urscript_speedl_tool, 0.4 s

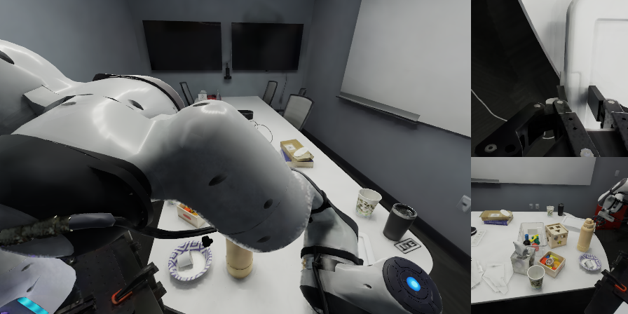R 287 593 243, 15 95 29, 35 -32 88, 30. Camera 657, 0 46 89, 100 0 0

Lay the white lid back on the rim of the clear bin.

speedl(in_tool([0.000, 0.004, -0.009, 0.00, 0.01, 0.01]), a=5)
rq_move(254)
